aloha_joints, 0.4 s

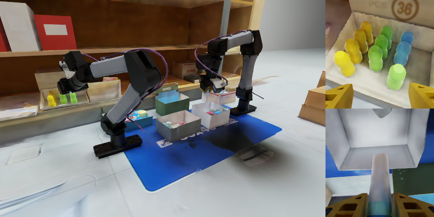R joints 89 93 82 -81 15 -86, 47 -121 172, 26 -3 -97, 8 100 -1, 21. L joints 34 47 35 -14 11 5, 271 544 222, 84 33 -44, 37 -93 1, 51. Camera -624 524 449, 81 -44 -39, -48 -88 0
[0.590, 0.823, 0.605, -0.241, 0.189, 0.083, 0.55, 1.552, 1.623, 1.433, -1.406, 0.257, -1.507, 0.22]

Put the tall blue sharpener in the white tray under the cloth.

[0.590, 0.823, 0.605, -0.241, 0.189, 0.083, 0.55, 1.554, 1.642, 1.256, -1.189, 0.221, -1.532, 0.20]
